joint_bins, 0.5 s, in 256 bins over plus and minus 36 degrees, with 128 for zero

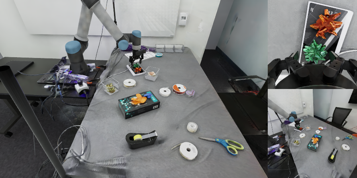R joints -176 -66 121 -145 -90 56, 488 168 41, 0 0 -100, -79 -61 0, 84. Camera 566 -1029 683, -7 78 -62, 100 8 0

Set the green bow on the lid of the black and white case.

128 110 123 151 128 128 255
